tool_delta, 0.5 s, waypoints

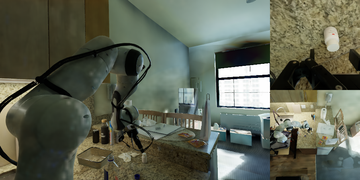R 35 399 905, 43 90 6, -17 1 98, 66. Camera 490, 0 -1 100, 100 2 0

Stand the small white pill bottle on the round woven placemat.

R502508506499500500500
